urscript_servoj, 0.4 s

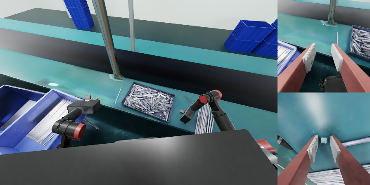R joints 111 -62 -103 -95 33 109 -26, 336 -380 16, 0 1 -100, 66 -75 -1, 23. L joints -71 -101 134 -137 40 77 -15, 469 263 191, 78 -9 -61, -10 -99 1, 30. Torso joints 567. Base. Head -6 54. Camera 106 -7 743, 58 -5 -81, -9 -100 0
servoj([1.9414, -1.0898, -1.8052, -1.6571, 0.5689, 1.9012, -0.4587]) # right
rq_move(170) # right
servoj([-1.2476, -1.7630, 2.3314, -2.3945, 0.7059, 1.3492, -0.2573]) # left
rq_move(145) # left
set_torso([0.567])
set_base([0.000, 0.000, 0.0000])
set_head([-0.0981, 0.9473])

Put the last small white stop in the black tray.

servoj([1.9370, -1.0892, -1.8088, -1.6462, 0.5683, 1.8864, -0.4619]) # right
rq_move(168) # right
rq_move(147) # left
set_base([0.000, 0.000, 0.0004])
set_head([-0.0982, 0.9456])
